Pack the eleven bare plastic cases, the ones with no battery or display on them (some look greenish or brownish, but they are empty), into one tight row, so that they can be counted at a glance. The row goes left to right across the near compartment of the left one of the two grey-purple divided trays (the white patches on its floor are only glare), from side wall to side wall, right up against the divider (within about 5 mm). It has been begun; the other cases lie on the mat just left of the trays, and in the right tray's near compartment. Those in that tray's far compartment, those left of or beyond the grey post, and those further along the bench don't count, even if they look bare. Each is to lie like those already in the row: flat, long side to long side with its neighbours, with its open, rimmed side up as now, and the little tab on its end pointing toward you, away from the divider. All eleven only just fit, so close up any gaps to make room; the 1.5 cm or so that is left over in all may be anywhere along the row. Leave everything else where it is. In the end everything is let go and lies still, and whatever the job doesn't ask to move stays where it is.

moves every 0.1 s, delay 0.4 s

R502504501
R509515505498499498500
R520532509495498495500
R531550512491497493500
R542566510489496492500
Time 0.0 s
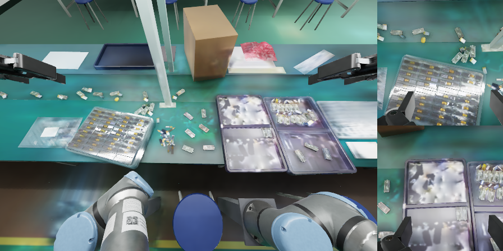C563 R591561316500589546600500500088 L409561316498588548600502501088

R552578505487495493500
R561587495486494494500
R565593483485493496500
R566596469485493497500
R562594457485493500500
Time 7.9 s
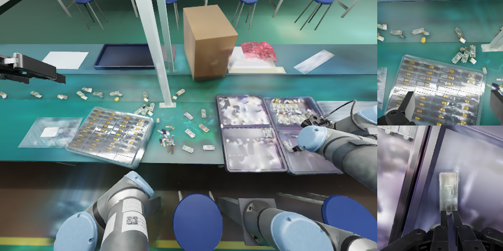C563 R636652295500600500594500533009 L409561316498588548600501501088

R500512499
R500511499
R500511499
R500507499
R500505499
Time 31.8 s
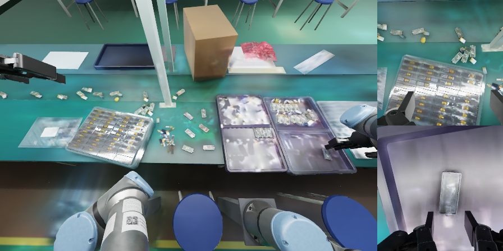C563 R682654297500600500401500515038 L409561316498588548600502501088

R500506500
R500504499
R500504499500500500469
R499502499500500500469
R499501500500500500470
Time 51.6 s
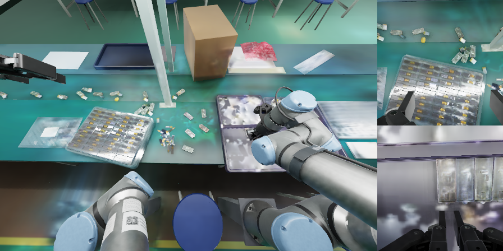C563 R586653310500600500600500494024 L409561316498588548600502501088

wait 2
R499500501
R498500502500502500500
R496500503500504500500
R493500505500507500500
R491499506500509500500
R489499508500511500500
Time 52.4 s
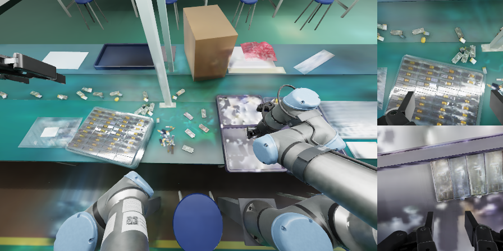C563 R585652310500600500599500488039 L409561316498588548600502501088

R487499509500513500500
R485499510500515500500
R483499511500517500500
R482499511500518500500
R480499512500519500500
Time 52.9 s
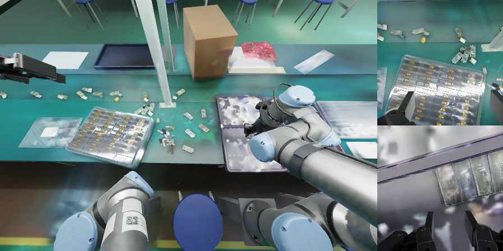C563 R581651313500600500596500473039 L409561316498588548600502501088

R478499512500520500500
R476499513500522500500
R475499512499523500500
R474499512499524500500
R473499512500524500500
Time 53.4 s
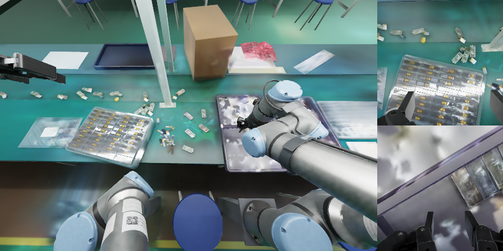C563 R574651318500600500586500450039 L409561316498588548600502501088

R472500512500525500500
R471500512500525500500
R470500511500525500500
R469500510500525500500
R469501509500525500500
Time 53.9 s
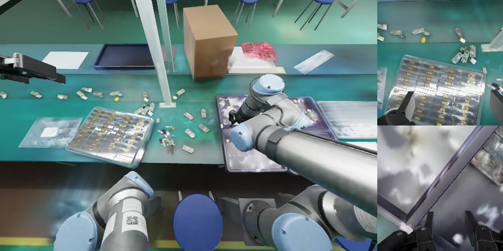C563 R561650324500600500559500419039 L409561316498588548600502501088

R469501509500525500500
R469501508500524500500
R469501508500524500500
R470502506499523499500
R471502505499523499500
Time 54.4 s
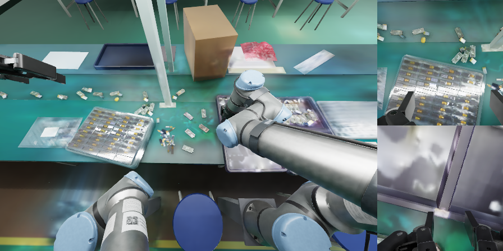C563 R547650328500600500523500403039 L409561316498588548600502501088

R472502504500522500500
R474502504500521500500
R475502503500519500500
R476501503500517500500
R478502501500516500500
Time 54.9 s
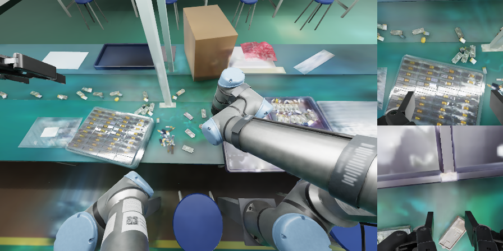C563 R534651331500600499486499401039 L409561316498588548600502501088

R480502501500514500500
R483502501500513500500
R486501500500511500500
R488501500500509500500
R491501500500506500500
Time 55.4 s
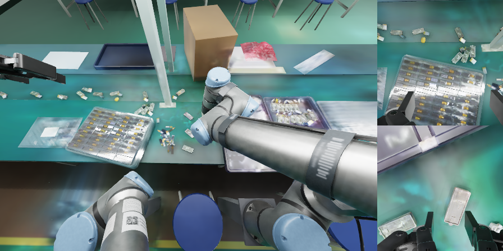C563 R524651333500600500461500408039 L409561316498588548600502501088

R495501500500503500500
R498501500
hold
hold
hold
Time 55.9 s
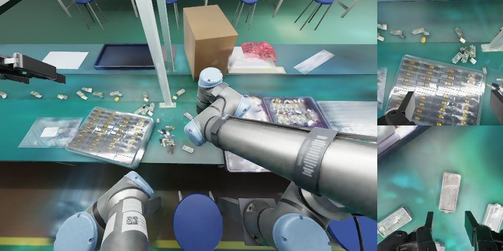C563 R519652333500600500448500415039 L409561316498588548600502501088

hold
R499505500500504500500
R500510501500508500500
R500513501500511500500
R501513501500511500500
R501513500500507500500
R502514500500503500500
R501514500
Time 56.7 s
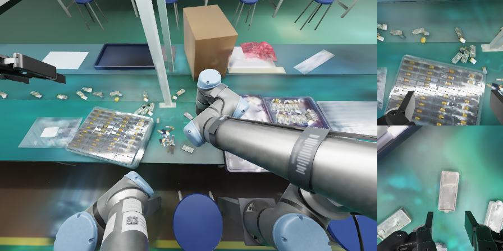C563 R518654333500600500441500419039 L409561316498588548600502501088

R501513500
R501510499
R501507499
R501504500500500500469
R501502500500500500469
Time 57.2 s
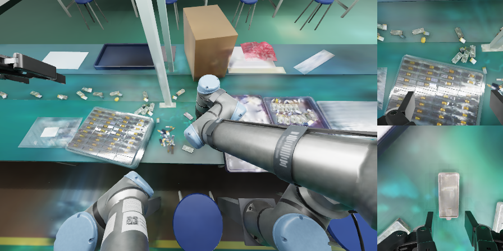C563 R518660333500600500436500423039 L409561316498588548600502501088

R501501500500500500470
R501500499500500499485
R501495499500500499486
R501490499500500499486
R500486500
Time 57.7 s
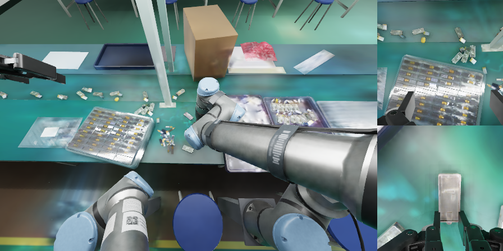C563 R518662333500600500436500423022 L409561316498588548600502501088

R499485501
R499484501
R499484501
R500484500500492501490
R500485500500484501490
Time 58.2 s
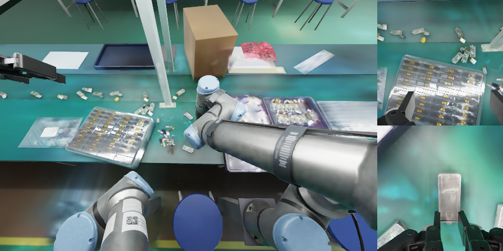C563 R519659333501600500436501423022 L409561316498588548600502501088

R499489500500486501490
R499495501500494500490
hold
hold
hold
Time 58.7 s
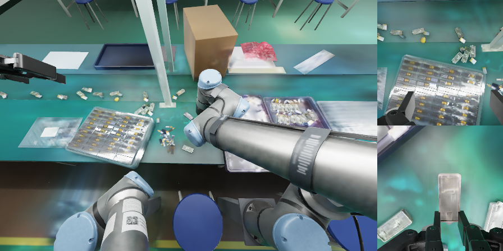C563 R519652333500600500448500415022 L409561316498588548600502501088

hold
R501499500
R502499500500499500490
R504499500500496500490
R507499499500493500490
R511499498500491500490
R513498498500490500490
R515498498500488500490
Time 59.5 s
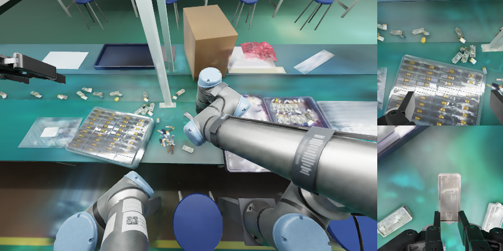C563 R519652333500600500449500414022 L409561316498588548600502501088

R516498497500486500490
R519498496500484500490
R520498496500482500490
R521498496500481500490
R522498495500479501490
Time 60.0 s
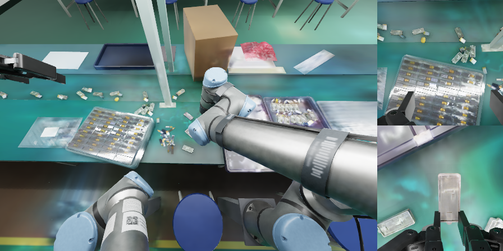C563 R525651332500600500465500406022 L409561316498588548600502501088

R524498495500478501490
R525498494500477501490
R525499493500477500490
R525499492500476500490
R525499491500476500490
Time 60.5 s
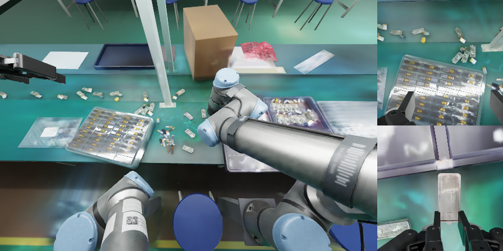C563 R533651330500600499492500400022 L409561316498588548600502501088

R526498491500475500490
R527499490501475500490
R527499490500474500490
R526500489500474500490
R525500489500474500490
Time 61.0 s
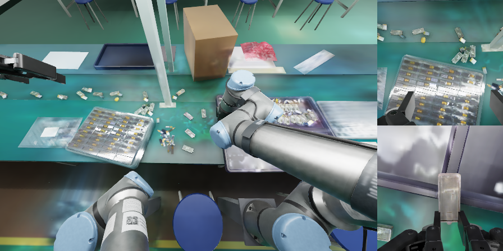C563 R544650327500600499529499404022 L409561316498588548600502501088

R525501488500475501490
R524500489500475501490
R523500488500476500490
R522501488501476500490
R522501488500477500490
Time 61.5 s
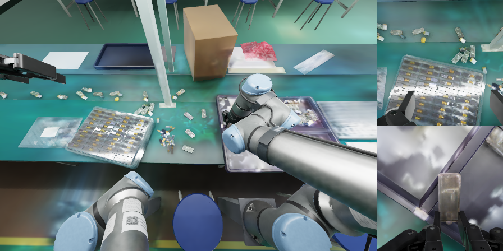C563 R557650322500600500568499427022 L409561316498588548600502501088

R521501489500477500490
R519501488500479500490
R518502488500480500490
R517501489500482500490
R515501490500483500490
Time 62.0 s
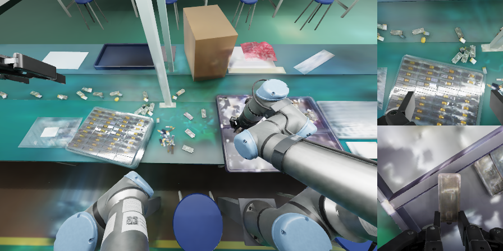C563 R567650317500600499590499457022 L409561316498588548600502501088

R513501490500484500490
R512502491500486500490
R510501493500488501490
R509501494500490501490
R506501495500491500490
